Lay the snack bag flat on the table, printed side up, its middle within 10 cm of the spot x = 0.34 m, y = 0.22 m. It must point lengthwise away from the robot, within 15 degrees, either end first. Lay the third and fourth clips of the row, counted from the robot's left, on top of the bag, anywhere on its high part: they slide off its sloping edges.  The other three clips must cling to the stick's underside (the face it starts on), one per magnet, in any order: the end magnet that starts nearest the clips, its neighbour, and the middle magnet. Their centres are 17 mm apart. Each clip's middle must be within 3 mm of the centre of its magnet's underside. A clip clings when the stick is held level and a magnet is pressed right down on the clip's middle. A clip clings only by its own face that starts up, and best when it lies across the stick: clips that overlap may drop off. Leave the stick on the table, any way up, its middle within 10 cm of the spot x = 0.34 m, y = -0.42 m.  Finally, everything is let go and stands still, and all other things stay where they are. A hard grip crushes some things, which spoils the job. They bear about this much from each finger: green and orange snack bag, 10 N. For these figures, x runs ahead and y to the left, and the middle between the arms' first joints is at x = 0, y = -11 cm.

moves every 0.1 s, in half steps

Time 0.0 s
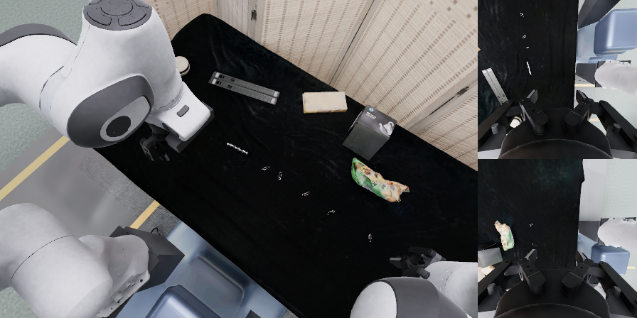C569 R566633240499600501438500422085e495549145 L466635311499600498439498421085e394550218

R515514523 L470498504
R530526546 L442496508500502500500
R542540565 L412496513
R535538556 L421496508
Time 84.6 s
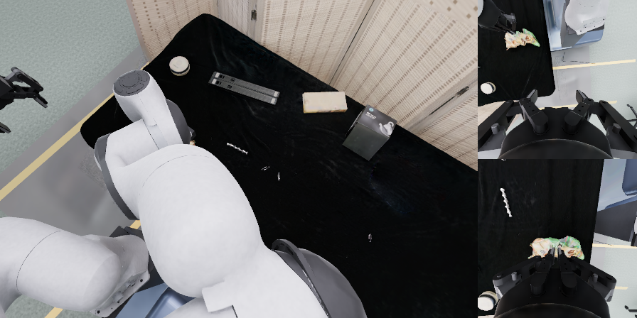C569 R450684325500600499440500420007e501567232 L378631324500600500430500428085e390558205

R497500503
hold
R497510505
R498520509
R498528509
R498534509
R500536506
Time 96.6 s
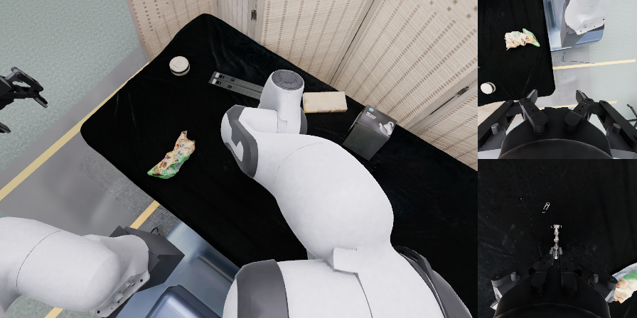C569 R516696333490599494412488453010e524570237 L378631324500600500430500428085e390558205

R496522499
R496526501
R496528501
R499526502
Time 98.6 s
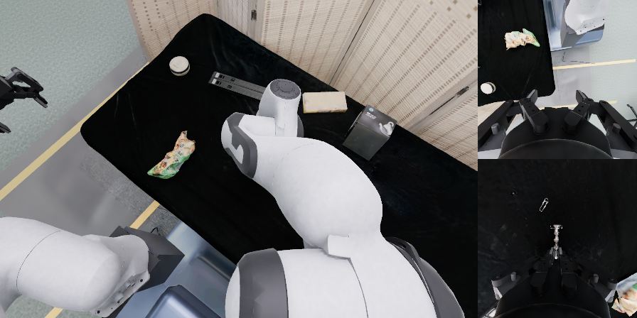C569 R516703333489599494413487452010e524574239 L378631324500600500430500428085e390558205

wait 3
R500474492
R501448483
R506434471500490500490
R513424459499480498490
R517438449498468499490
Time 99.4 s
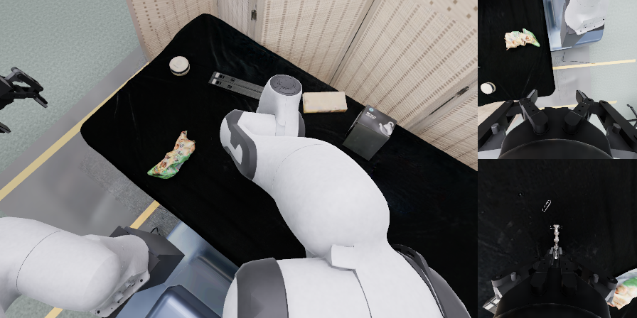C569 R516698333490599495416489446010e524570237 L378631324500600500430500428085e390558205

R518454447496458499490
R518470447496452499490
R519480451496448499490
R519482451496448499490
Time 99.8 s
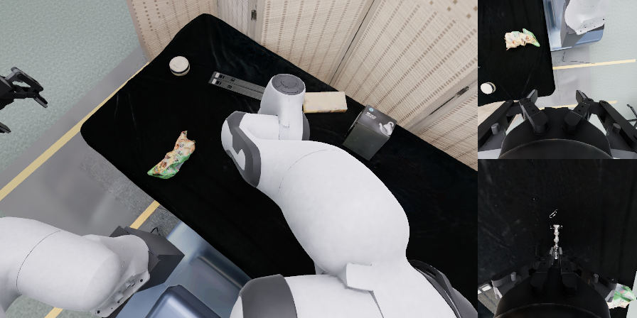C569 R517694328492599493432489427010e525567233 L378631324500600500430500428085e390558205

R519480451496448499490
R521478450496448499490
R521476450496448499490
R521478450495448497490
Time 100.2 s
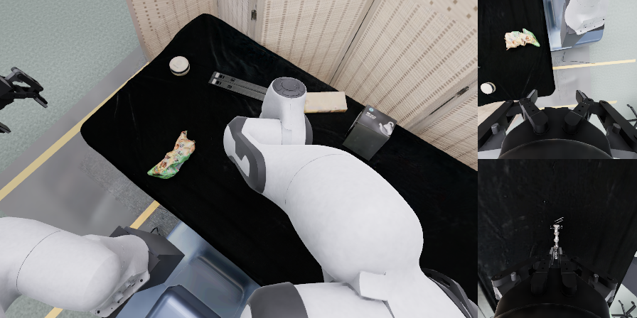C569 R519694324494599491455489411010e527565232 L378631324500600500430500428085e390558205

R520478453497448497490
R518480453497448497490
R518482455497448497490
R517490460498460499490
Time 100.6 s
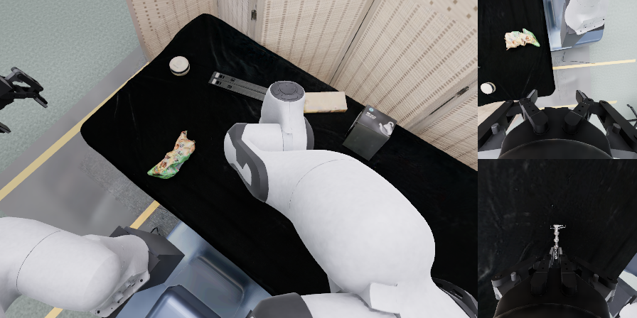C569 R521694321497599490480489403010e528564230 L378631324500600500430500428085e390558205

R517496464498474499490
R515500466498484499490
R514502471499488498490
R514502475499490498490
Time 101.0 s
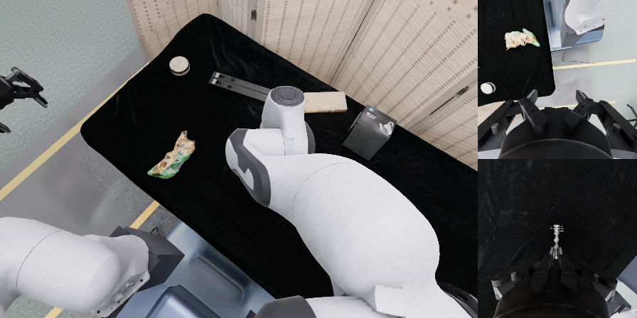C569 R522696318498599488490488401010e528563229 L378631324500600500430500428085e390558205

R512502476499490498490
R511500480499492498490
R510496483
R509494487
